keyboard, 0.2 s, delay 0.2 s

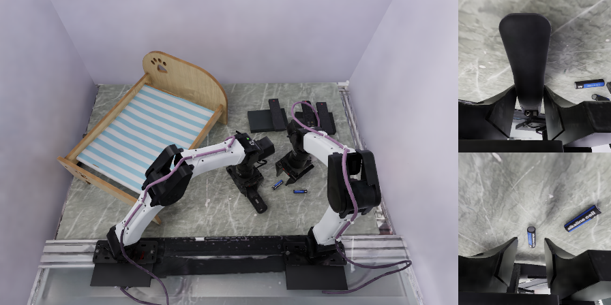R 217 922 429, 1 100 2, 63 1 -78, 41. L 86 921 383, 4 100 2, 86 -4 51, 39. Camera 958, 1 86 50, 100 -2 0

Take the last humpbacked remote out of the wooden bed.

R> x1 L> r2 z32
